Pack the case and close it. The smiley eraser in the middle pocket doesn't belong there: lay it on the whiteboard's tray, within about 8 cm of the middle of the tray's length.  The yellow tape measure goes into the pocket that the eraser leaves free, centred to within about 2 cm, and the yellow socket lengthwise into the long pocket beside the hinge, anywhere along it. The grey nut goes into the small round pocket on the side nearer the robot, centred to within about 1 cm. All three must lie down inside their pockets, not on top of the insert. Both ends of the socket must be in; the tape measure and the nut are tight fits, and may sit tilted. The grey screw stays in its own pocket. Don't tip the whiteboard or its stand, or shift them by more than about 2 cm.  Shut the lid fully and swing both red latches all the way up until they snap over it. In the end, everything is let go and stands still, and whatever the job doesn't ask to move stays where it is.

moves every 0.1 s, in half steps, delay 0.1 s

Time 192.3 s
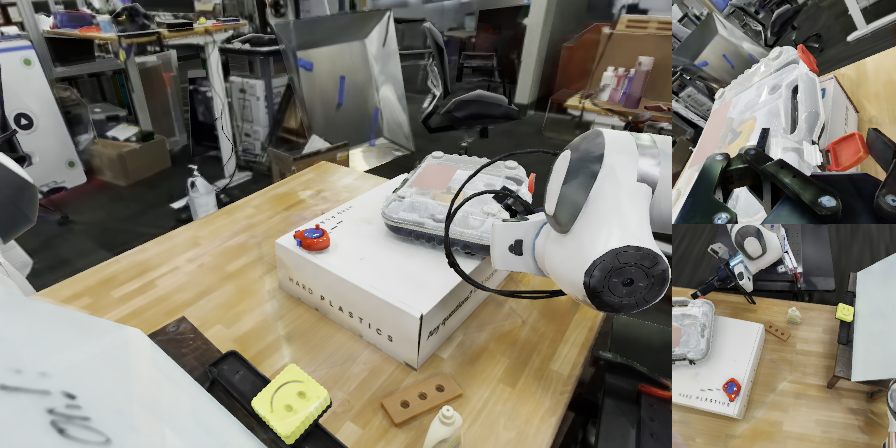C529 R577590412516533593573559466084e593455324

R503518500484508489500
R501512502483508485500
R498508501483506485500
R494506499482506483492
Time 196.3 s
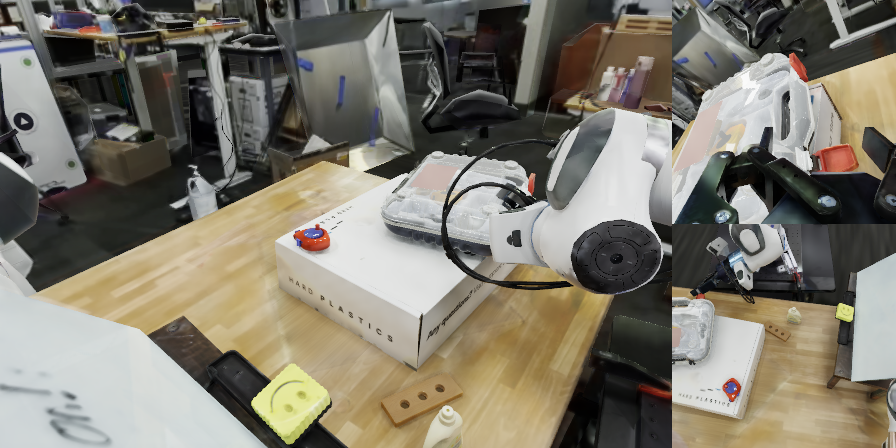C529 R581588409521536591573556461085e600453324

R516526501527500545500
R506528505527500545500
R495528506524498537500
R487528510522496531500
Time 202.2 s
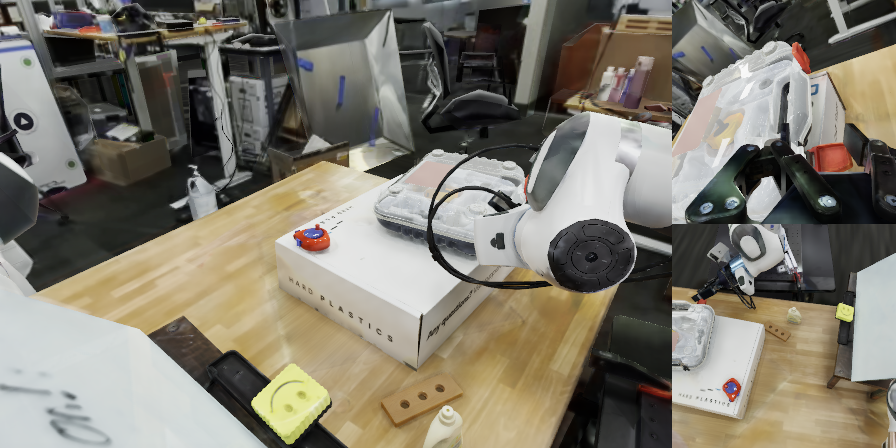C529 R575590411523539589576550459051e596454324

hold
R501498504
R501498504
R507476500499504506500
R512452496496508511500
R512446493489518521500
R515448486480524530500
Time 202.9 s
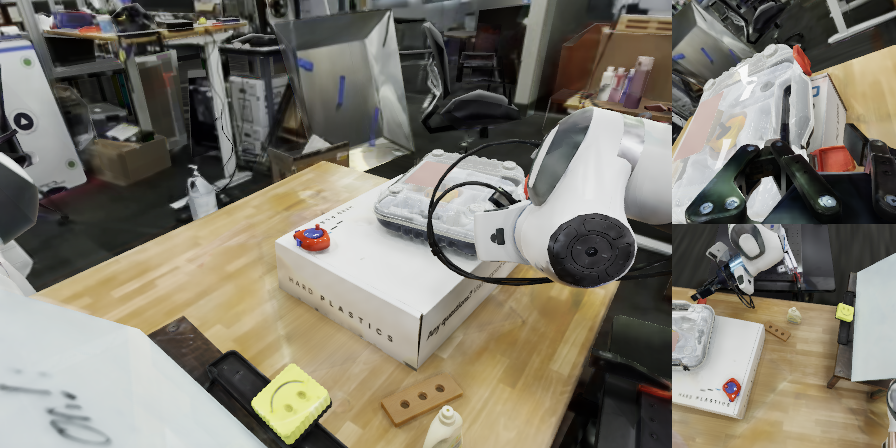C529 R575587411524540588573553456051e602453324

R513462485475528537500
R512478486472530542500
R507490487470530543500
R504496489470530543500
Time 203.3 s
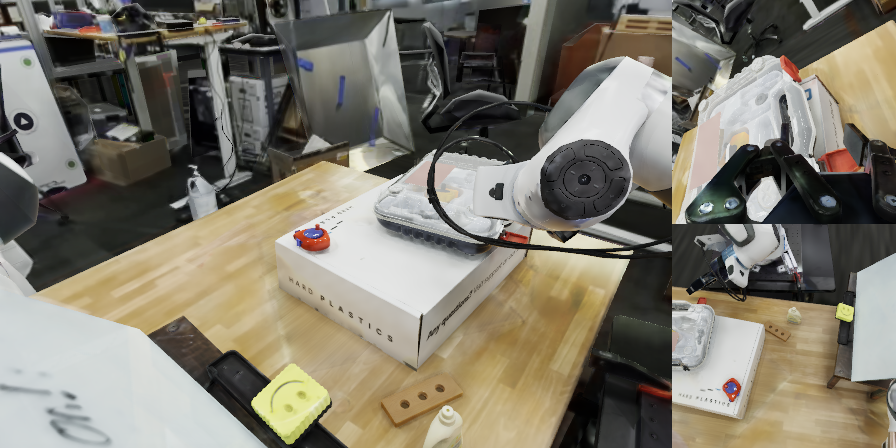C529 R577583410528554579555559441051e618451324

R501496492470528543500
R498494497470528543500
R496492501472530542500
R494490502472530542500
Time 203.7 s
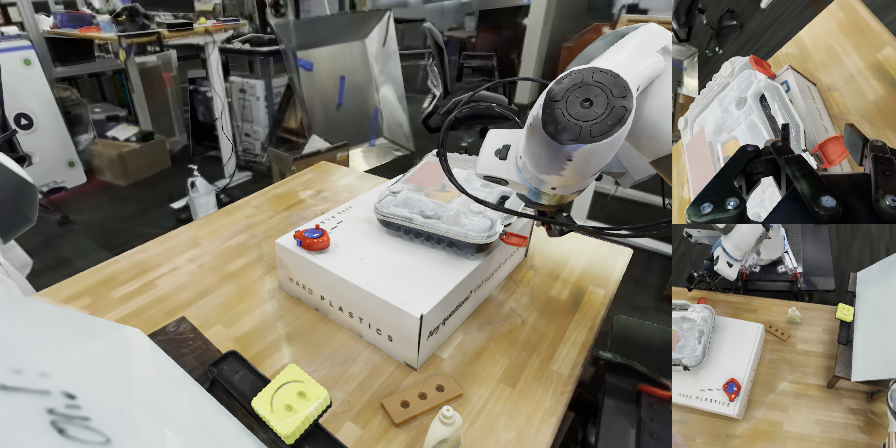C529 R578583408527570566532558425051e630451324

R494492505473530544500
R494494505475528542500
R496496505475530542500
R496498505473530541500
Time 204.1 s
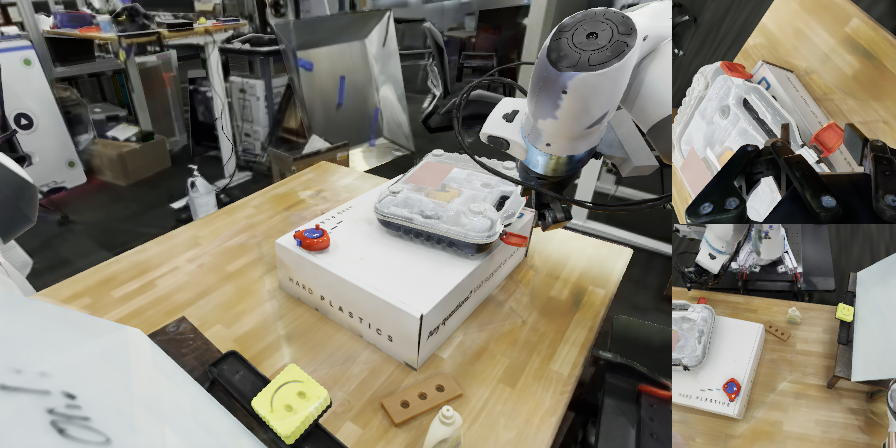C529 R578584407521583552508551415051e637453324

R498500507473530541500
R499504508475530540500
R502506509475530540500
R502508509476530538500
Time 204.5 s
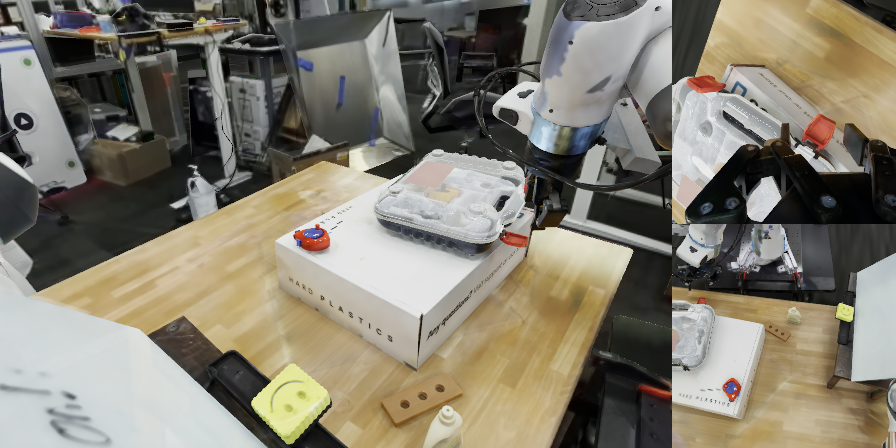C529 R578586405512592536484538409051e643454324

R500510510476532538500
R500510510476532538500
R497510510476532538500
R496508511476530538500
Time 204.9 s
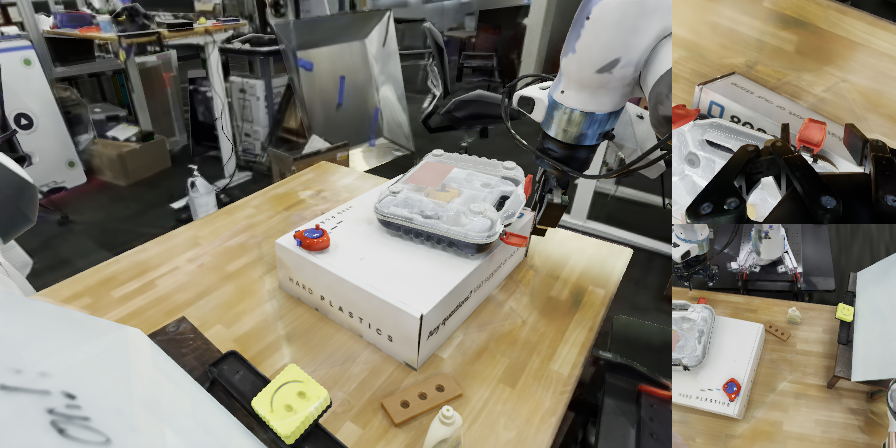C529 R579589404499598522463520409051e648456326

R495508514481526535500
R494508515486522534500
R495506516490520530500
R495506516497512525500
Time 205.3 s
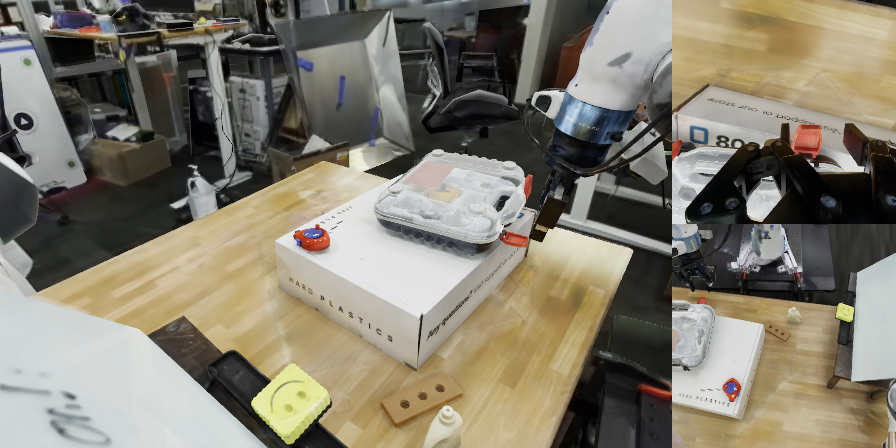C529 R580592403486598512449503414051e653459329

R494508515503508520500
R493510513507504515500
R497506512507502510500
R501502514506500505500
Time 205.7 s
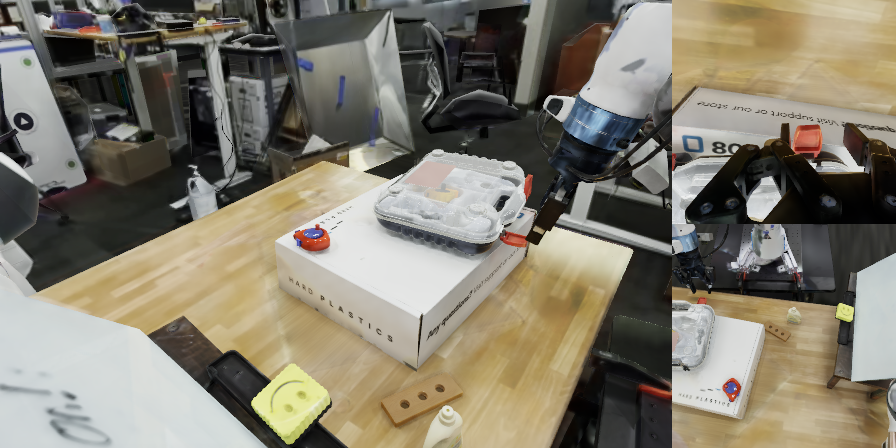C529 R578594403477597512446498416051e655461330

R505498519508498501500
R506496521507498500500
R507496520507498500500
R507496520507498500500
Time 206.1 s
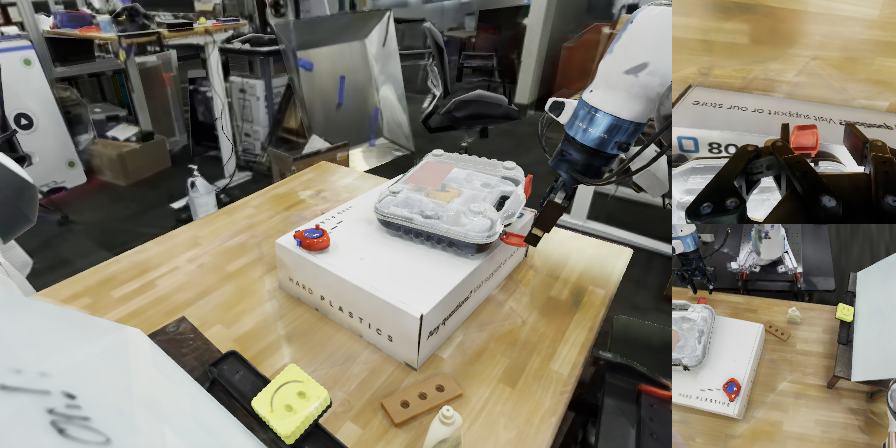C529 R578594403476596512446497416051e655461331

R508496517506500498500
R508498514
R509498511
R506498508
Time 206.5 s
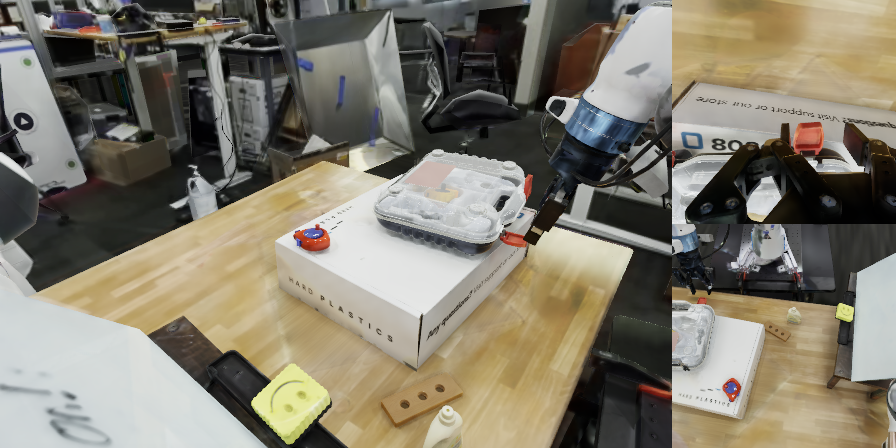C529 R578594404476596514446499416051e654460331

R503496508
R501496504
R498496501
hold
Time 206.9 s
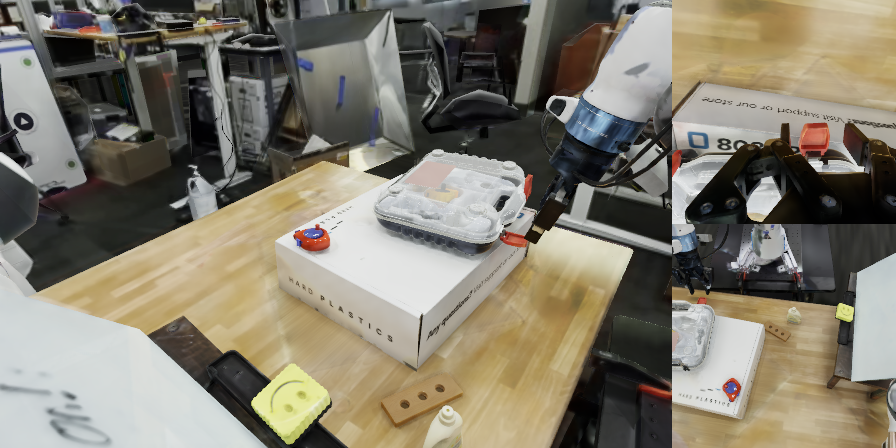C529 R579594406477596515446500416051e653460331

hold
hold
hold
hold
hold
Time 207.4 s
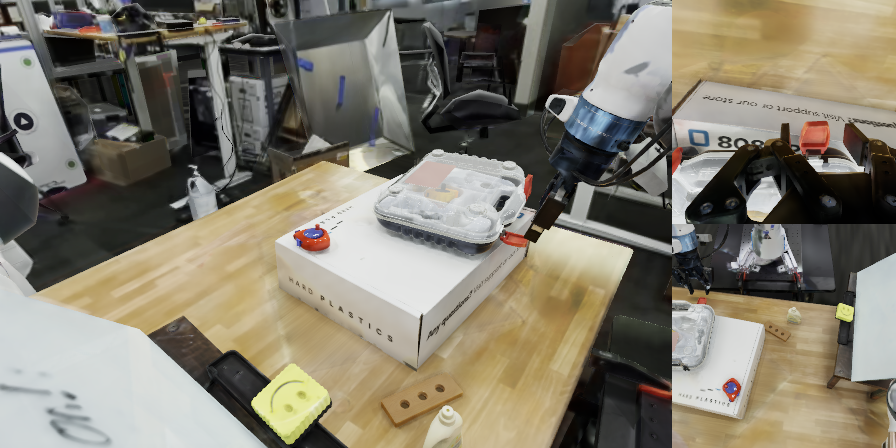C529 R579594406477596515446500416051e653460331

hold
R496510498
R492518499
R490520497
R490524500
R492524506
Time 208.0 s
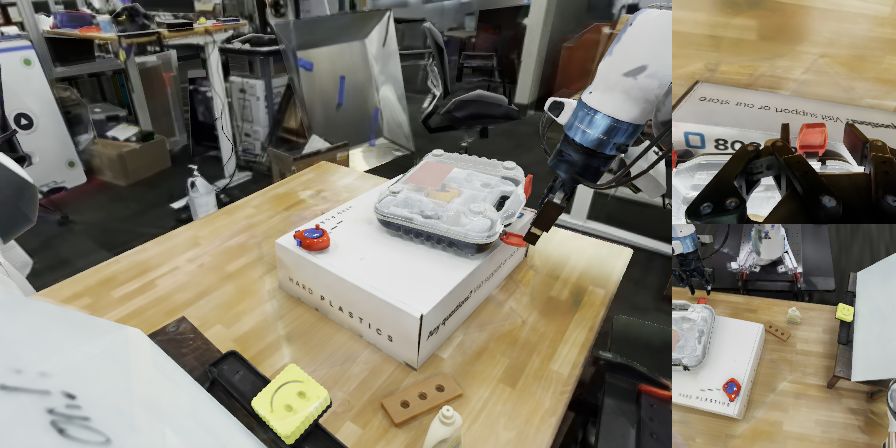C529 R578595405476596514446499416051e652460332

R493524508
R496518511
R497518512
R497518515
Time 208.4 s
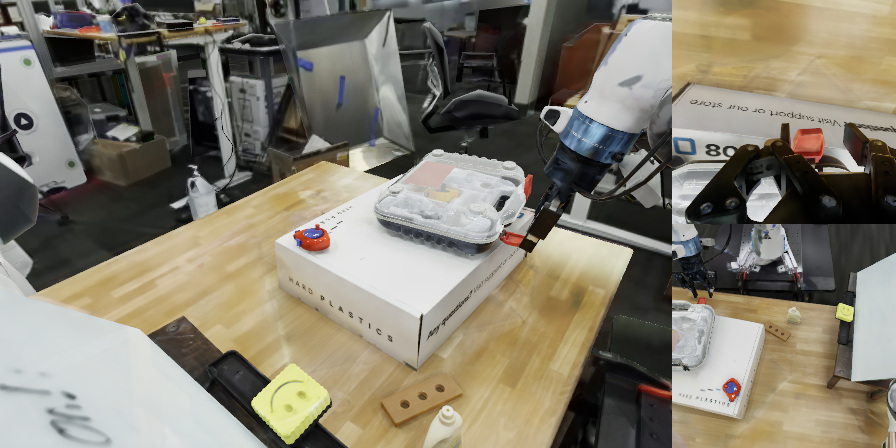C529 R577598404476596513447499415051e649459335

R498514514e475498524
R500510513e482498516
R501504514503502498460
R503502513503502500460
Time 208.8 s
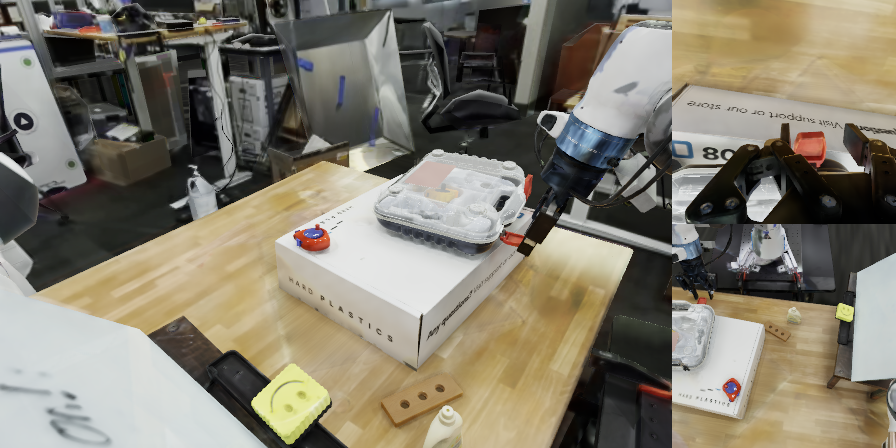C529 R577599405477596514447499415048e648459337

R501502512503500500460
R500502510503500500461
R498502507502500499470
R499502506502500499473
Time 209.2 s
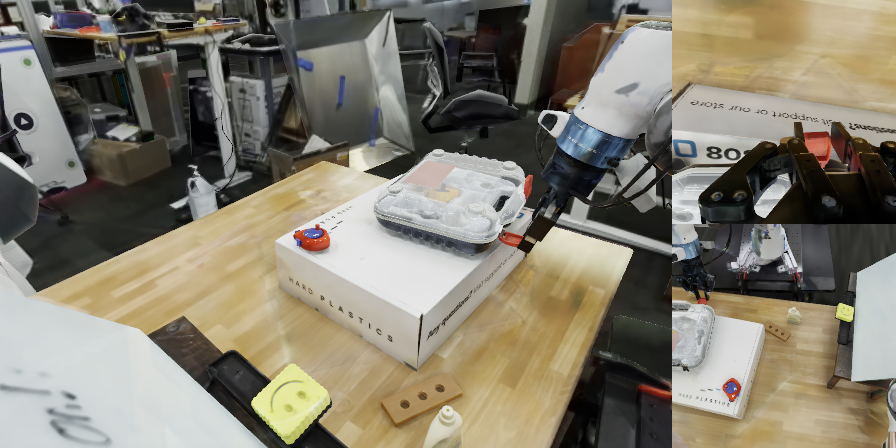C529 R577600406476596514446499416028e648460338

R499502506502500499473
R501502504502500499473
hold
hold
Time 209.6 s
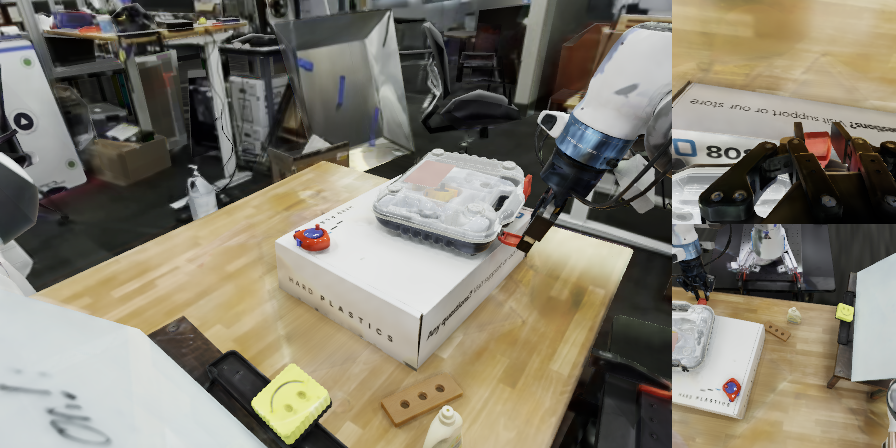C529 R577600406476596515446499416028e647459338

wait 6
R503498500495500491490
R506496501489500483490
R509492498485500474490
R509488498481500469490
R509486495477502467490
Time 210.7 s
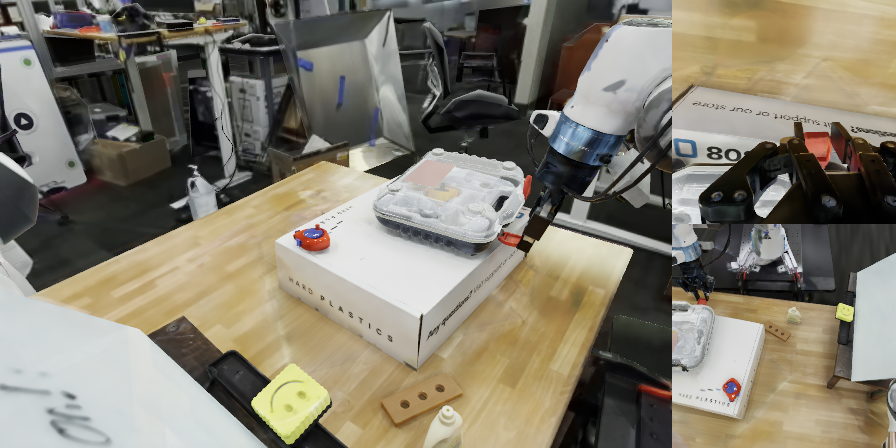C529 R577599406485598511447501415028e646459338

R511484494476502465490
R512484493472502464490
R514482492471502462490
R514480492468502459490
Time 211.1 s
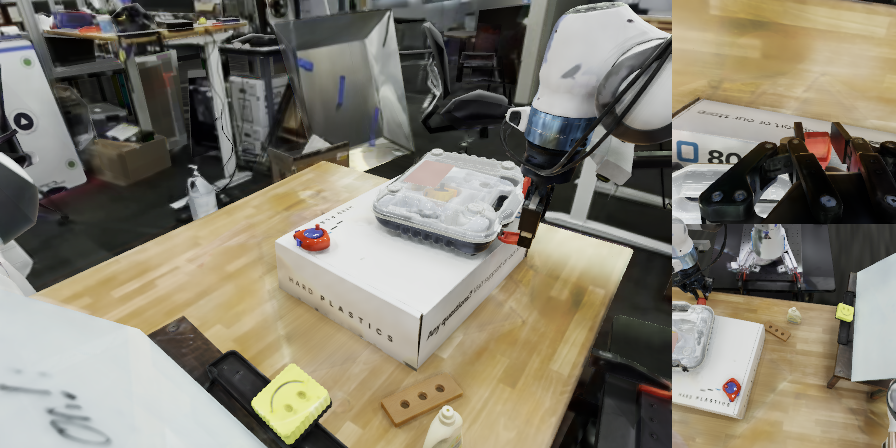C529 R577597406501600501447502415028e641459341

R514480492467502457490
R514480492467502454490
R513480490467502454490
R513478490467502454490
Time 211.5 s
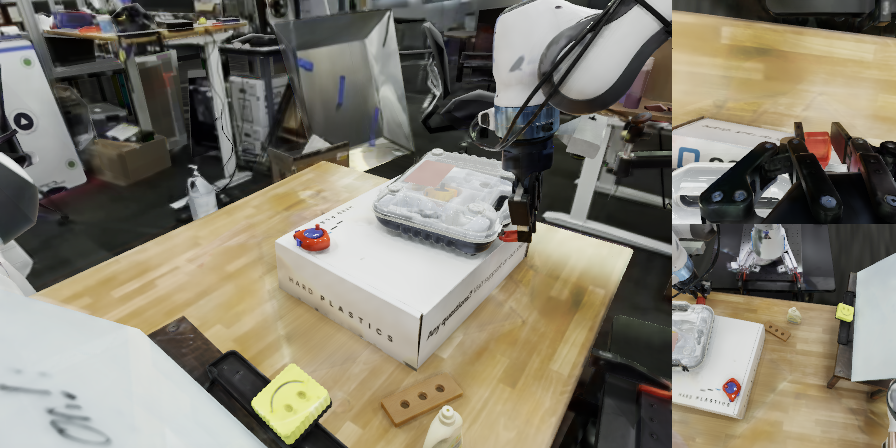C529 R577595406522597488447502415027e633460348

R511478489466502456490
R506480488463504455490
R497484487460506458490
R491486489461506459490
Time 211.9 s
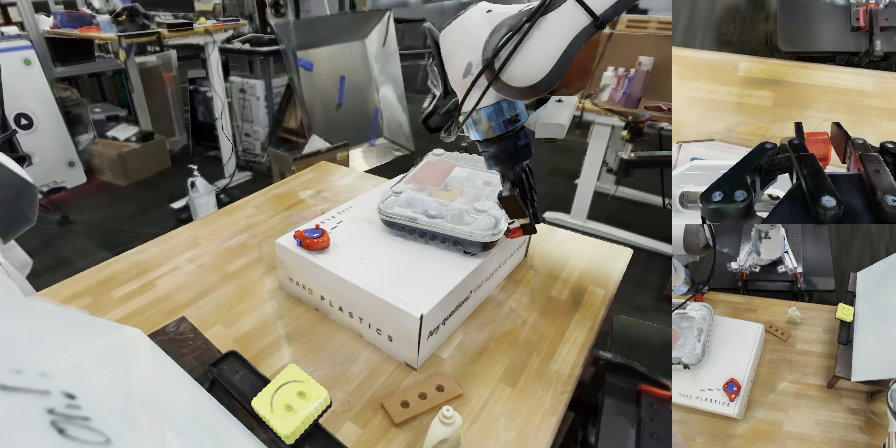C529 R579591407545587478448505415027e624464358

R488490491461506459490
R488492494460506458490
R488492494461506456490
R488494494464506462490
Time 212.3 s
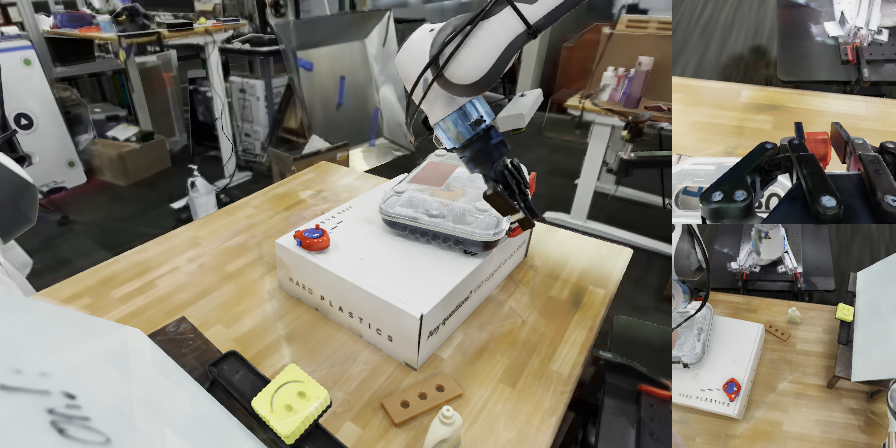C529 R578589407561572466448504415027e617474369

R488496494467506467490
R492496493474506480490
R495496494480504487490
R498496491486504495490
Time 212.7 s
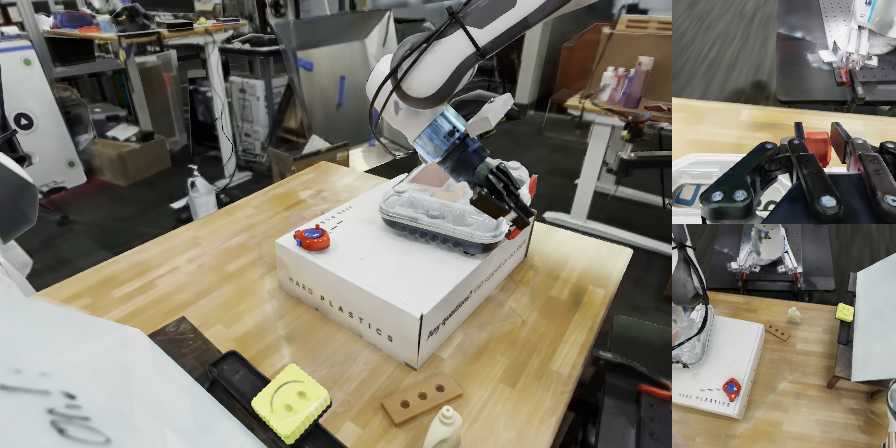C529 R577589407569560460447504415027e610483377

R501496492489502499490
R501496492489502499490
R501496492489502499490
R500498490489502499490
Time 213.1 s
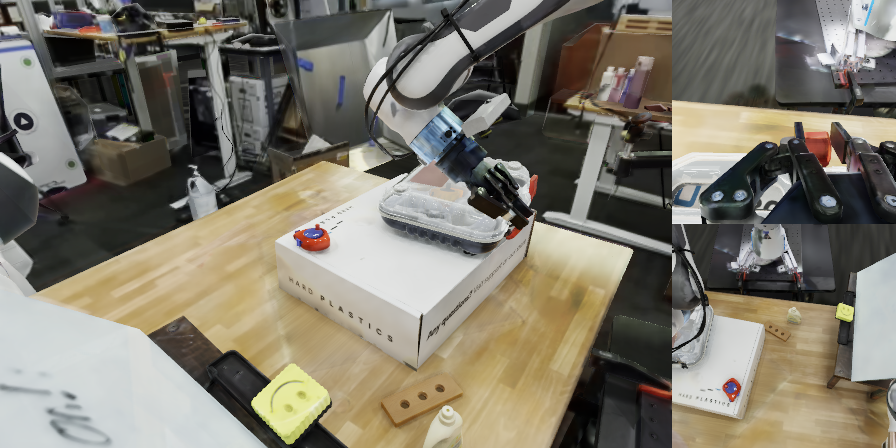C529 R577589407569559459446504416027e609485378

R501498489490502500490
R501498489491500502490
R500498490494500502490
R498498491
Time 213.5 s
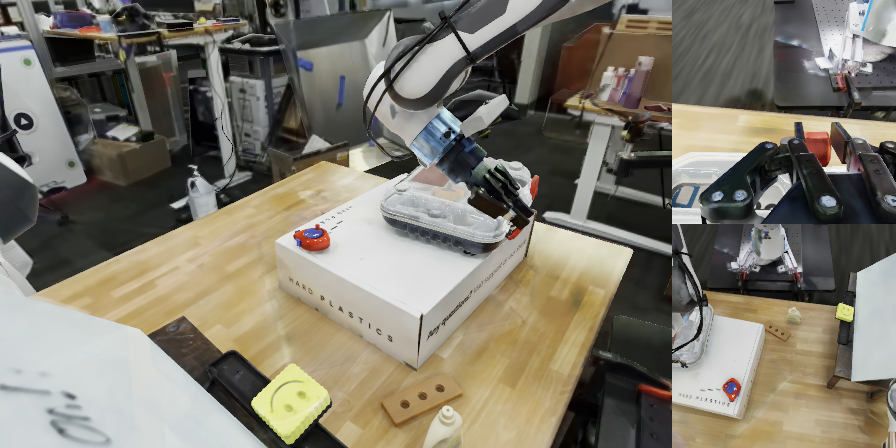C529 R577589407570557456446502416027e609486379

R497498490
R497498490
R495498491
R497498492
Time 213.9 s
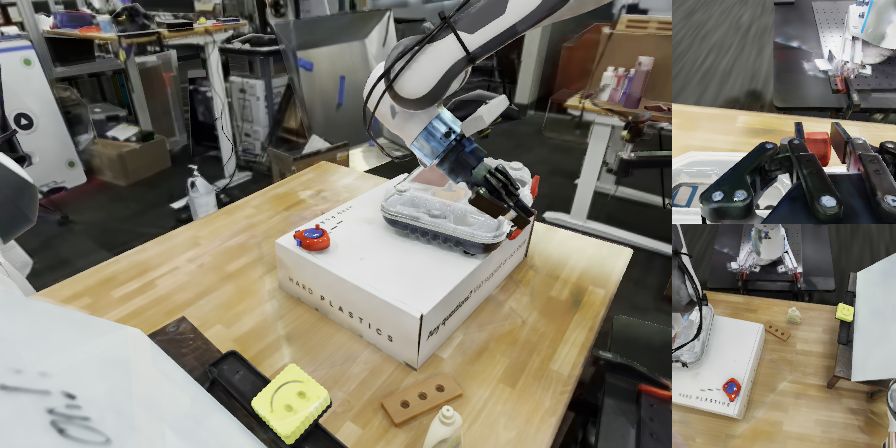C529 R577589407569557456446501416027e609486379

R498500494
R499500496
R502502496
hold
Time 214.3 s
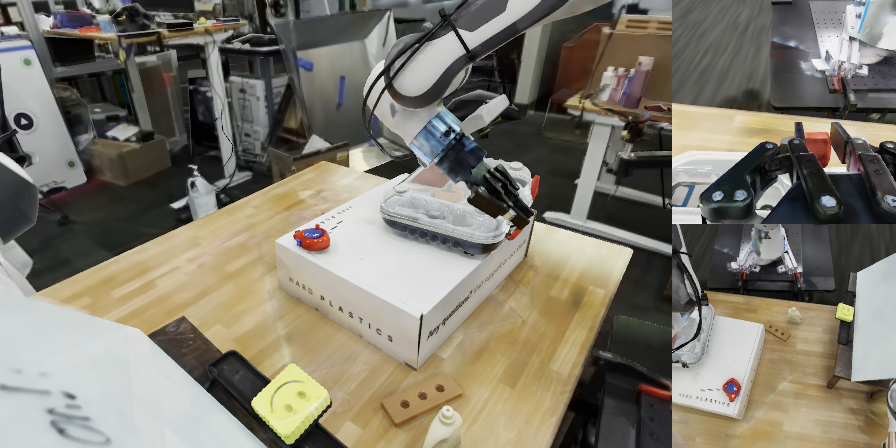C529 R576589406569557455446500416027e610486379

hold
hold
hold
hold
hold
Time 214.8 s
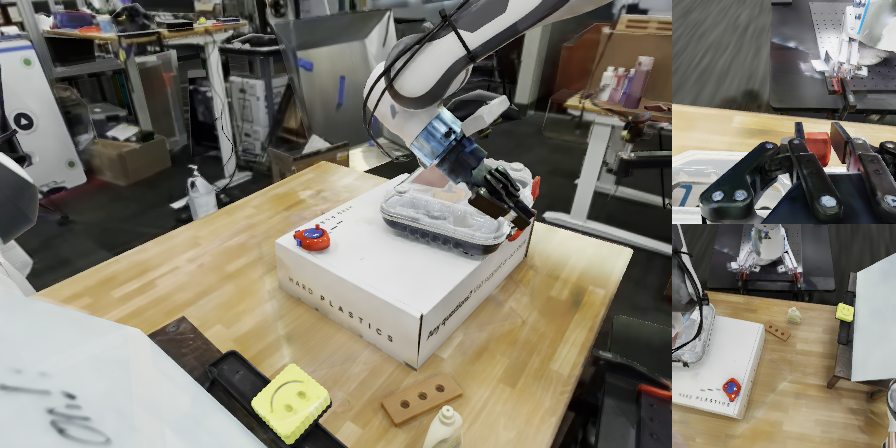C529 R577589406569557455446499416027e610486379

hold
hold
R500500503503500500517
R500500503503500500517
R500500503503500500517
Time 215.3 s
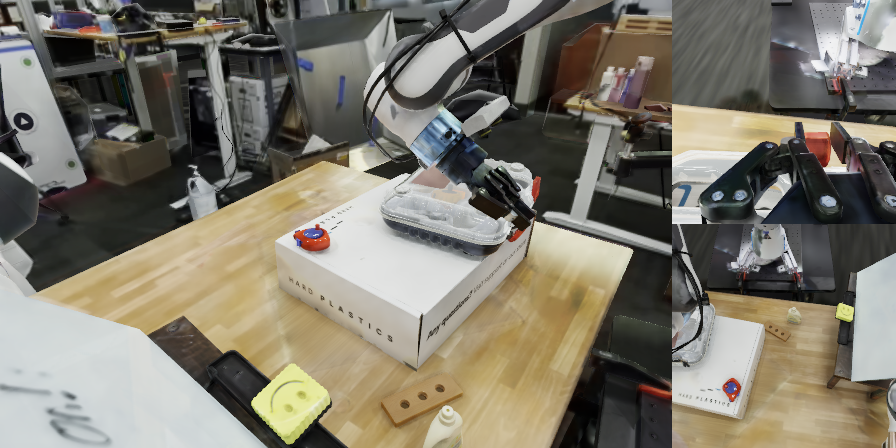C529 R577589406569557455446499416033e610486379

R499500506503500500510
R499498506
R499498506
R501498504
